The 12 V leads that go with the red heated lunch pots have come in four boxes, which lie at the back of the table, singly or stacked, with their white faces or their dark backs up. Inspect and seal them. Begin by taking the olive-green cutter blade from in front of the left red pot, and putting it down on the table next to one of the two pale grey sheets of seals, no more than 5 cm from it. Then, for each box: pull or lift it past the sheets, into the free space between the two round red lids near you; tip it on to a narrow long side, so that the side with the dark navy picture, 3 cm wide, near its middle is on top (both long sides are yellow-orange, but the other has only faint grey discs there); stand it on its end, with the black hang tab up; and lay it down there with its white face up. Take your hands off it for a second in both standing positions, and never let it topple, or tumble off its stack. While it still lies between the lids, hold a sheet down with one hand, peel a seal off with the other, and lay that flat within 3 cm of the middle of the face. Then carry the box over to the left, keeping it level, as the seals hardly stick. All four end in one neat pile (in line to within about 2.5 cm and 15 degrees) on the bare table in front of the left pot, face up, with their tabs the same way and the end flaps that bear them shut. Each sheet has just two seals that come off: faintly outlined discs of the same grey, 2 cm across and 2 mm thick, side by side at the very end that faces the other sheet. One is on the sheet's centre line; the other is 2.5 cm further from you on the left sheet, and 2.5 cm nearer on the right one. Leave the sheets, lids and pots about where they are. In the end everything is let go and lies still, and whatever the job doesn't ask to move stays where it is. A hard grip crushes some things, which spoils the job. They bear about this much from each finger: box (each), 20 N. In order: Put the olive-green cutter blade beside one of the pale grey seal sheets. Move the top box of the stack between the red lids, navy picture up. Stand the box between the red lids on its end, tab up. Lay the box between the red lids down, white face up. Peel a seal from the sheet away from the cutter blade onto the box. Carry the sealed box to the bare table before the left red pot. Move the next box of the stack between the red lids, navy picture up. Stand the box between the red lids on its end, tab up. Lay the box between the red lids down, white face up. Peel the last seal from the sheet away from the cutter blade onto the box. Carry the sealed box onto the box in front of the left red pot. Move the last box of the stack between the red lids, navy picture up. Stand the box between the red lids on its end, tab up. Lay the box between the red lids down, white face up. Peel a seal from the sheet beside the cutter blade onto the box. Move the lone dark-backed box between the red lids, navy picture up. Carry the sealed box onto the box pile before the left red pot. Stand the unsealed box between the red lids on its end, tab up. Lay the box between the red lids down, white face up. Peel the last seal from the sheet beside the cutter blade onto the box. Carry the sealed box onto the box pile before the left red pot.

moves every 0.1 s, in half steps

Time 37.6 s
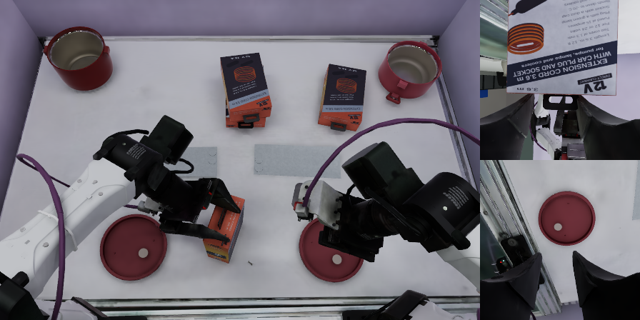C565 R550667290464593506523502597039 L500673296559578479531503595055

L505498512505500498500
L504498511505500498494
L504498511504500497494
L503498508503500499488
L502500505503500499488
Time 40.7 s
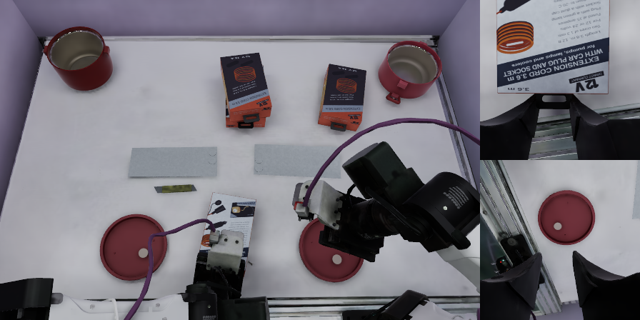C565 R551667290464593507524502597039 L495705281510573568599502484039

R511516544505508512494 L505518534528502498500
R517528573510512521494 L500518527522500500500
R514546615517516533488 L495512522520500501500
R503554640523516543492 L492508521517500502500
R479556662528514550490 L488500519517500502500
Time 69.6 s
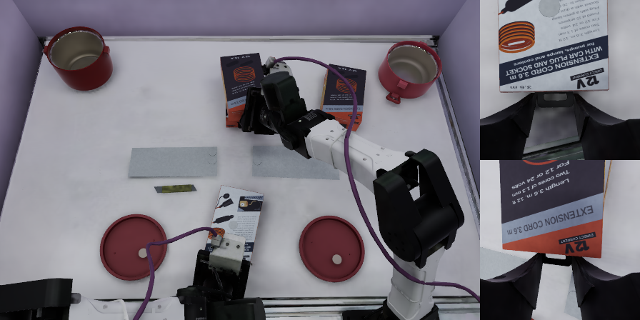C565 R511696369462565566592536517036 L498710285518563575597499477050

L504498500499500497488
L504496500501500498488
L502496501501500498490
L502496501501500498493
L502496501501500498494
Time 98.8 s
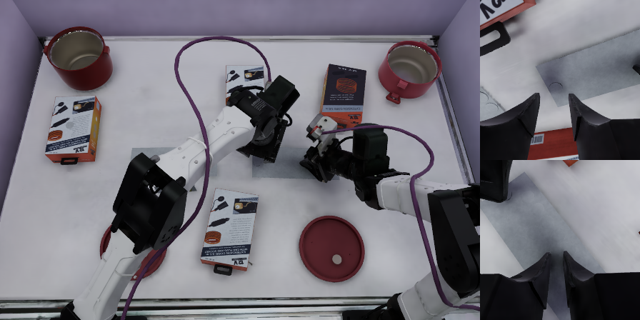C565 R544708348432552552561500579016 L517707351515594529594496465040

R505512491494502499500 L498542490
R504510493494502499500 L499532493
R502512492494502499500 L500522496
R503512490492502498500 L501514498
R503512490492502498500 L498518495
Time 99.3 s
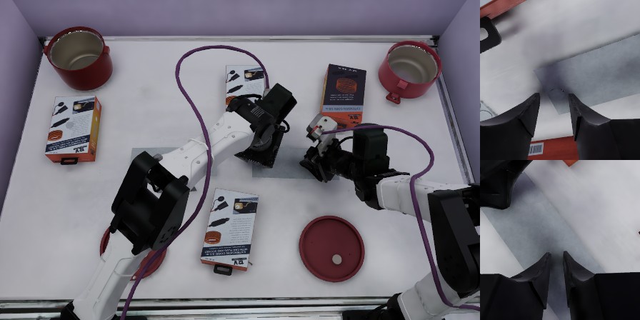C565 R544708348432552552561500579016 L516712350515595529594496465040

R505512491492502498500 L497522492
R505512491492502498500 L496524491
R505512491494502499500 L494528490
R502510492494502499500 L494528490
R502510492494502499500 L495528488496498504500
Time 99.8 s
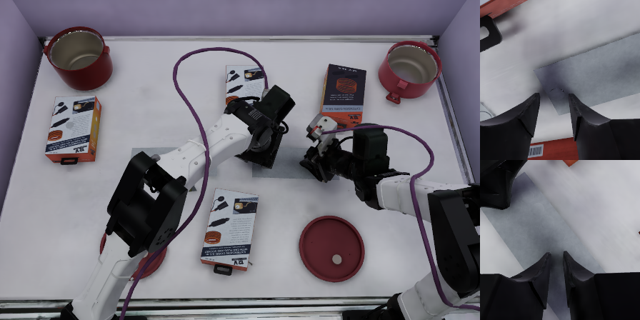C565 R544708348432552552561500579016 L516712350517594531593495465040

R503512490492502498500 L495528488496498504500
R505512491492502498500 L495528488496498504500
R505512491492502498500 L494528490495500506500
R505512491492502498500 L494528490495500506500
R503512490494502499500 L494528490495500506500
R502510492494502499500 L494526490495498506500
R504510493494502499500 L493526492496498504500
R505512491492502498500 L492526494496498504500
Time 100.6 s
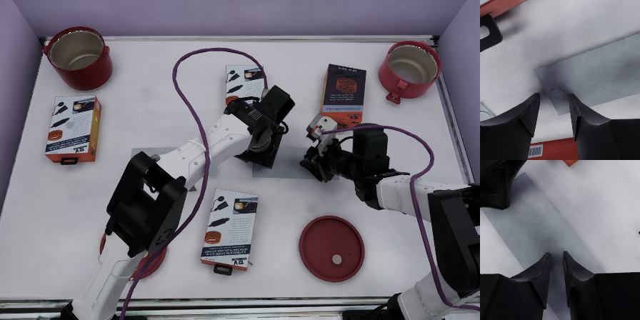C565 R544708348432552552561500579016 L516712350517594531594495466040

R505512491492502498500 L492524494496500504494
R503512490492502498500 L492524494496500504494
R503512490494502499500 L492526494495500506488
R502510492494502499500 L491526491495502506488
R505512491494502499500 L491526491495502506488
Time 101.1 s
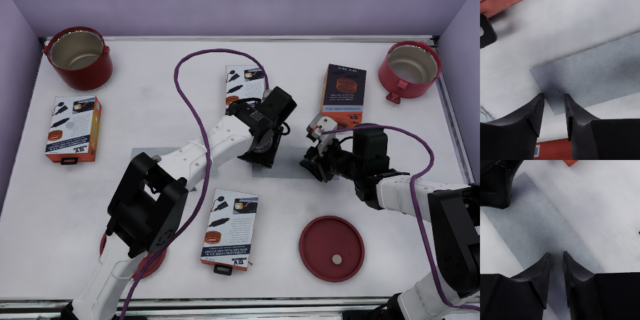C565 R544708348432552552561500579016 L517712350517593531594494466027

R505512491492502498500 L488526492495502506488
R505512491492502498500 L488526492495502506488
R503512490492502498500 L491526491493502505489
R503512490494502499500 L494526490491502504493
R504510493494502499500 L492526489491502504494
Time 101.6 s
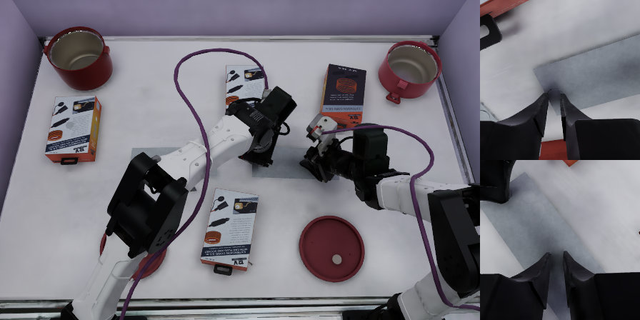C565 R544708348432552552561500579016 L517711350516593532594496466018

R505512491492502498500 L494522490493504505494
R505512491492502498500 L496518491493504505504
R503512490492502498500 L496510494493504505500
R502512492494502499500 L497500496492502503500
R502512492494502499500 L500492496492502503500
R505512491494502499500 L500482496494502504500
R505512491492502498500 L496466494494504504500
R505512491492502498500 L496452491495504502500
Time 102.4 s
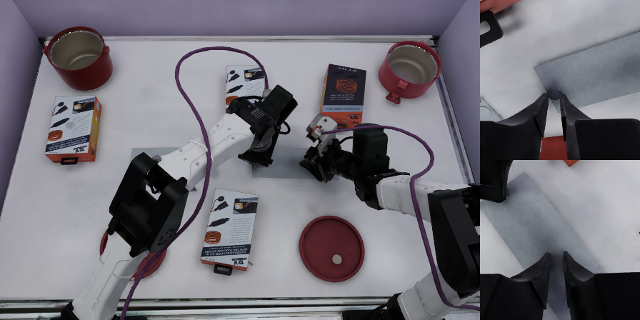C565 R544708348432552552561500579016 L516710349514594530594497467018

R503512490492502498500 L496454494
R504512493494502499500 L501458498
R504510493494502499500 L504462502
R504512493494502499500 L508462506
R503512490492502498500 L511462510504502493500
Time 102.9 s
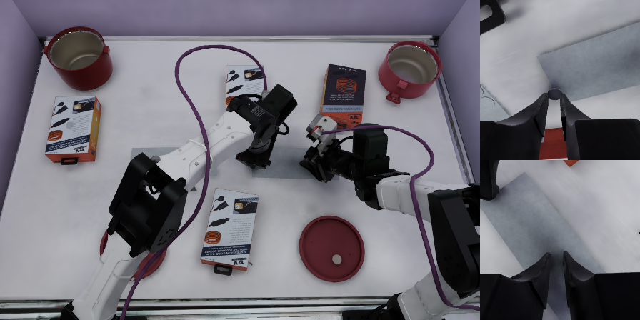C565 R544708348432552552561500579016 L514710347511596527594498467018

R503512490492502498500 L512462511504502493500
R503512490492502498500 L511466510504502493500
R505512491492502498500 L506476505
R504512493494502499500 L501490498
R504512493494502499500 L499494497
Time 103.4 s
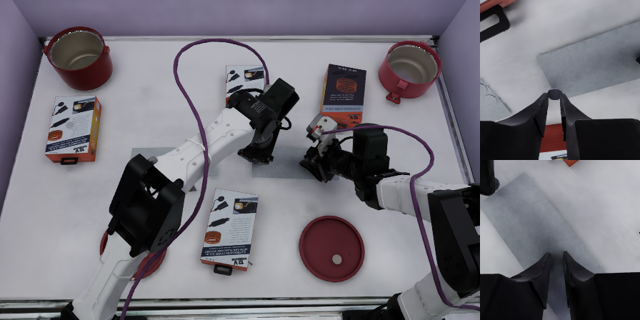C565 R544708348432552552561500579016 L516706348514595528594497466018

R504510493494502499500 L500494500
R503512490492502498500 L501494503
R503512490492502498500 L500492504
R503512490492502498500 L500492504
R505512491492502498500 L500494504
R504512493494502499500 L501494503
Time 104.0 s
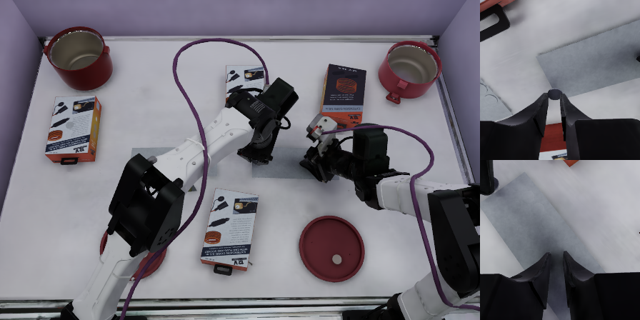C565 R544708348432552552561500579016 L516706348514595528594496466018

R504512493494502499500 L502494501
R504512493494502499500 L502494501
R505512491492502498500 L502494501
R503512490492502498500 L502494501
R503512490492502498500 L502496501
R502512492494502499500
R504512493494502499500
R505512491492502498500
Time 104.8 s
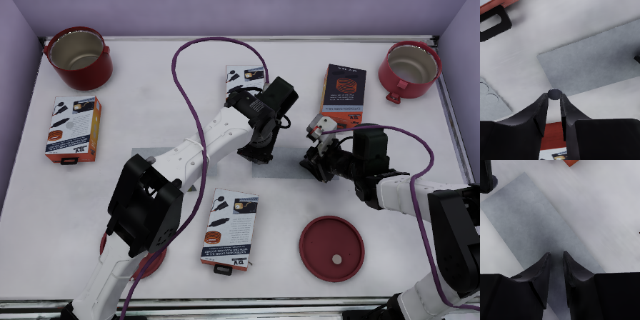C565 R544708348432552552561500579016 L516705348514595528594496466018

R505512491492502498500
R502508496492502498500 L497486496
R499502502494502499500 L495472493
R493492514494502499500 L488448476502504501500
R488482528494502499500 L480430459502506501500
R489470530 L471426425501514503500
R490460529 L459440390496522507500
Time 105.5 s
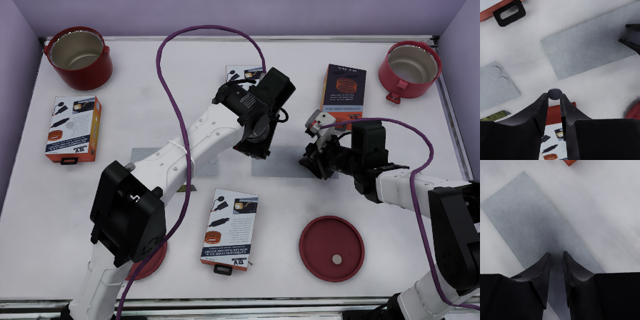C565 R544708349433555549561504579015 L513691345518593532593494464018

R492442525 L451476357494528512500
R492424525506504501500 L456498343494534512500
R497410514506508496516 L458528344495536511500
R502396505509512496516 L461542359498534508500
R513368487506526488528 L472552392499528506500
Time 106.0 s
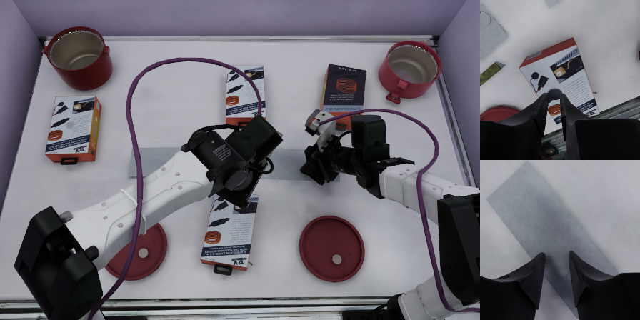C565 R545706343437564543563511577033 L503687315520594527584497447018

R523344471503536481517 L482556417499522506500
R536342451495548475526 L494550454500514504500
R548356437490556470516 L497544476500508504500
R552398432486558470511 L498536490499504506500
R554436433483556471500 L498530495497504505500
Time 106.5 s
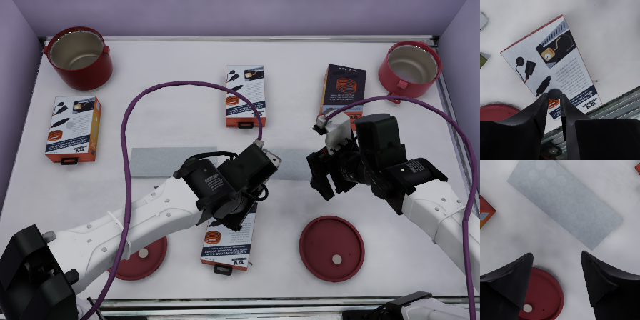C565 R551688328460580545580507559062 L502690308522594526581497441018

R542454461490544479500 L497530492496504507500
R528454489503532486500 L496530491496504507500
R512444520516520495500 L494530490496502507500
R498434539526514502500 L494530490496502507500
R489430548530508506500 L494524490496502507500
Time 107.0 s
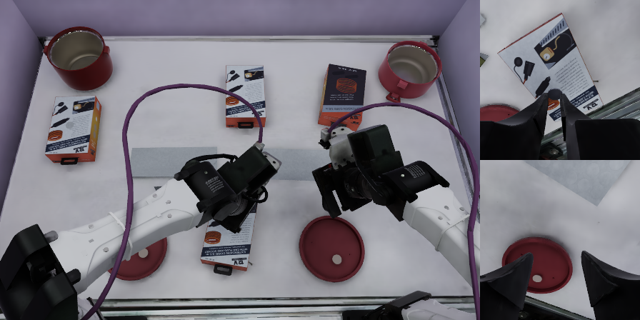C565 R557691318476590536588505547062 L502691307522594526580498440018

R485428553534506508500 L497516496
R484428554534504508500 L500512500
R484428554534504508500 L497512501
R483434552531504509500 L497508501
R486454540523502507500 L497504501
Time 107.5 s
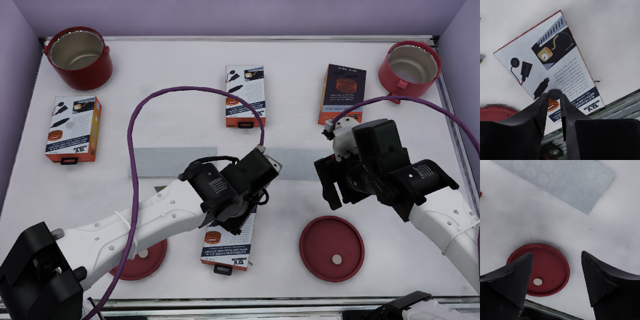C565 R556684322475585545589502545062 L502693307521595525580498440018

R492480525513502505500
R496498512
R497502505
R497504501
R499506497
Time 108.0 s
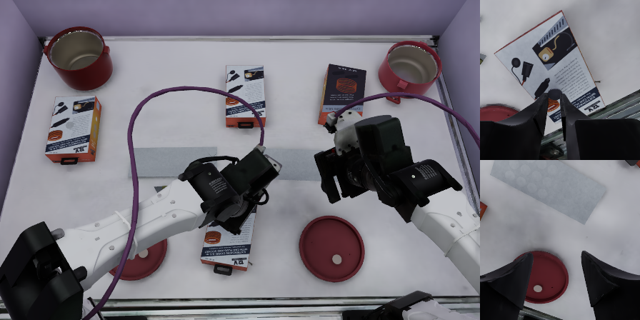C565 R555681325474583550590501545062 L502693307520595525580499440018

R499506497
R501506498
R502506496
R501506498
R501506498
R501506498
R501504498
R502502496
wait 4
L501508498
L503516499
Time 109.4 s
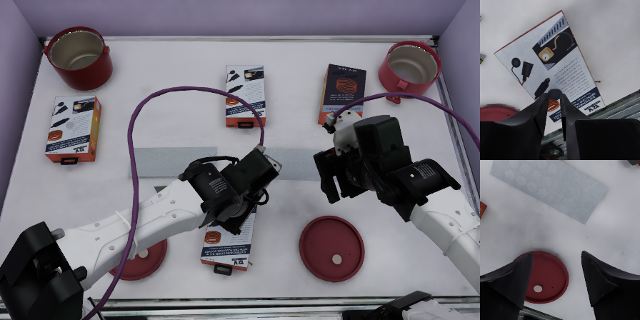C565 R555682325474583549589502545062 L502693307520595525580499440018

L505528498
L509536500
L511536501
L512530504
L513516505504500496500
